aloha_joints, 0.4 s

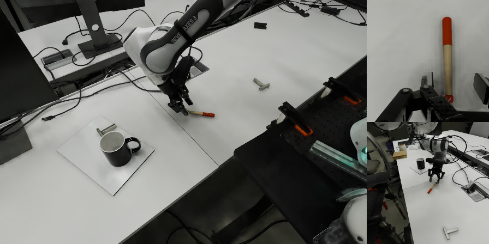R joints -1 85 39 -70 -54 102 6, 500 212 34, -40 -38 -84, -71 70 2, 56. Camera 23 504 633, 55 -31 -77, -52 -85 -3
[-0.014, 1.475, 0.680, -1.226, -0.946, 1.776, 0.110, 0.65]

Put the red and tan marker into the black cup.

[-0.006, 1.479, 0.649, -1.232, -0.942, 1.824, 0.127, 0.18]
